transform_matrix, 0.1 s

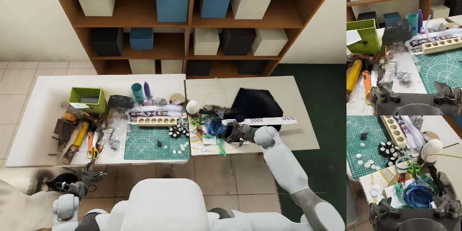R 480 -372 220, 41 37 -84, 88 -41 25, 89. L 297 344 204, 79 -18 -58, -25 -97 -4, 89. Camera 59 -45 1292, 44 -2 -90, -1 -100 1
right matrix: 0.252 0.878 0.407 0.480 0.834 -0.410 0.370 -0.372 0.491 0.246 -0.835 0.220; gripper: 0.089
left matrix: 0.556 -0.255 0.791 0.297 -0.181 -0.966 -0.184 0.344 0.811 -0.041 -0.584 0.204; gripper: 0.089

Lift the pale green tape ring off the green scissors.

right matrix: 0.177 0.931 0.320 0.498 0.898 -0.286 0.335 -0.336 0.403 0.228 -0.886 0.194
